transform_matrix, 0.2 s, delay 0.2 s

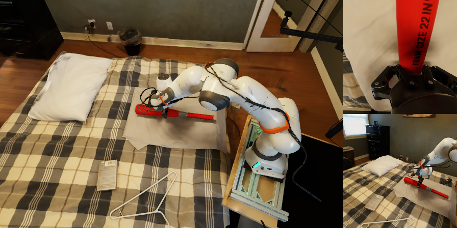R 612 -117 29, -3 3 -100, 27 -96 -3, 52. Camera 231 620 1187, 24 -53 -81, -91 -42 0
matrix: 0.963 0.269 -0.031 0.612 0.270 -0.963 0.027 -0.117 -0.023 -0.034 -0.999 0.029; gripper: 0.052

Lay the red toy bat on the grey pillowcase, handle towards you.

matrix: 0.970 0.243 -0.001 0.628 0.243 -0.970 0.005 -0.122 0.000 -0.005 -1.000 0.008; gripper: 0.012
